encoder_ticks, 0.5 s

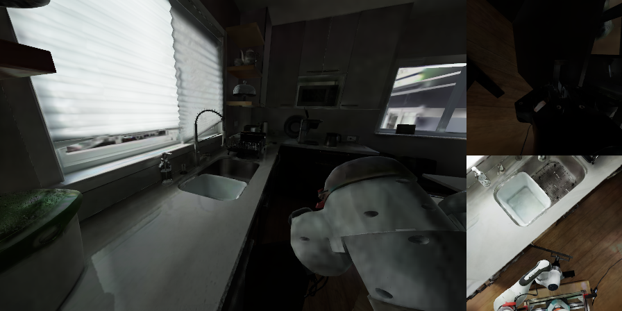R joints 76 65 -45 -147 165 150 2, 372 -70 -236, 48 -24 -85, 78 -34 53, 15. Camera 138 549 433, 76 -58 -29, -60 -80 3
2914,2783,1534,371,3928,3750,2067,15

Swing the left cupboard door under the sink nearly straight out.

3084,2786,1598,374,3928,3928,2410,0
